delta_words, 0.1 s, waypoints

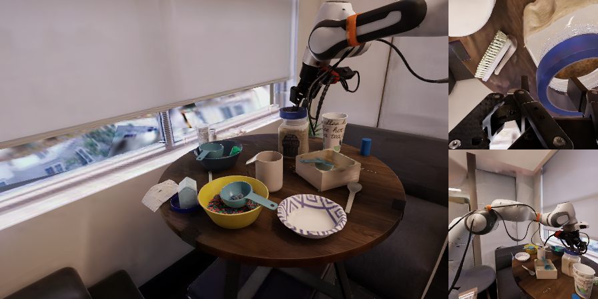R 263 224 893, -19 94 29, -84 0 -55, 46. Camera 400, -3 38 92, 100 8 0

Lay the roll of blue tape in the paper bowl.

R right 7 up 2 near 1 cw 1 open 1
